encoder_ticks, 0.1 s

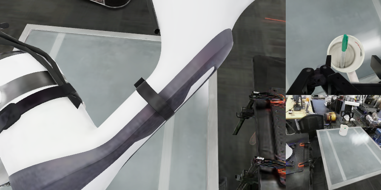R joints 10 45 25 -73 -34 93 -33, 621 225 170, -13 -42 -90, -96 30 0, 70. Camera 438 462 719, 9 -59 -80, -99 -15 0
2165,2565,2328,1218,1661,3104,1667,70

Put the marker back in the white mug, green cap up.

2165,2563,2327,1216,1661,3105,1668,70
